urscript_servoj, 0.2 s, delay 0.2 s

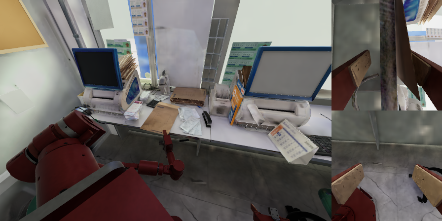R joints 115 -85 -103 -82 26 57 -24, 500 -153 -87, 61 39 -69, 54 -84 1, 74. L joints 64 89 -39 -67 -109 -104 -10, 462 466 -14, 54 84 0, 1 -1 100, 53. Base. Head 48 40. Camera 101 54 626, 54 58 -61, 71 -70 -4
servoj([2.0069, -1.4908, -1.7990, -1.4396, 0.4501, 0.9975, -0.4220]) # right
rq_move(1) # right
servoj([1.1186, 1.5502, -0.6735, -1.1753, -1.9050, -1.8097, -0.1664]) # left
rq_move(74) # left
set_base([0.000, 0.000, 0.0000])
set_head([0.8317, 0.7007])

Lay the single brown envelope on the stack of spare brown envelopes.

servoj([1.0904, 1.5952, -0.6755, -1.1267, -1.8980, -1.8424, -0.1739]) # left
rq_move(79) # left
set_base([0.000, 0.000, -0.0002])
set_head([0.8340, 0.7006])
